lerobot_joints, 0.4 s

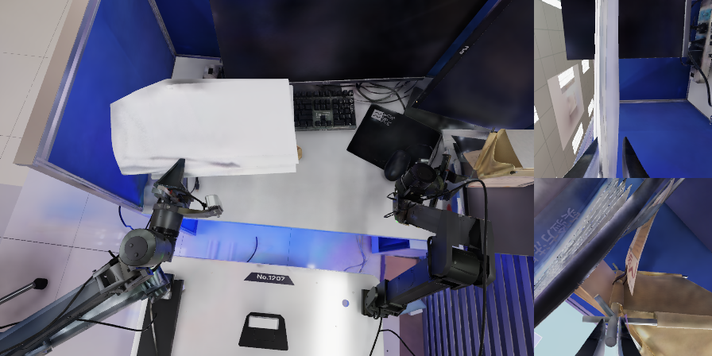R joints -8 106 38 56 64 -120, 345 -524 139, 25 -96 -10, 68 10 73, 8. L joints -50 36 34 3 -45 94, 259 200 337, 99 -10 -1, -1 2 -100, 19. Camera 71 13 906, 30 1 -96, 8 -100 1
{"right_j1.pos": -8.4, "right_j2.pos": 106.1, "right_j3.pos": 37.8, "right_j4.pos": 56.0, "right_j5.pos": 64.4, "right_j6.pos": -120.1, "right_grip.pos": 9, "left_j1.pos": -49.8, "left_j2.pos": 35.5, "left_j3.pos": 34.5, "left_j4.pos": 3.1, "left_j5.pos": -45.2, "left_j6.pos": 93.9, "left_grip.pos": 21}

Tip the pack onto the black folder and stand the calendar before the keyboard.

{"right_j1.pos": -8.7, "right_j2.pos": 107.4, "right_j3.pos": 35.8, "right_j4.pos": 64.4, "right_j5.pos": 62.2, "right_j6.pos": -106.2, "right_grip.pos": 0, "left_j1.pos": -49.8, "left_j2.pos": 35.5, "left_j3.pos": 34.5, "left_j4.pos": 3.1, "left_j5.pos": -45.2, "left_j6.pos": 93.9, "left_grip.pos": 1}
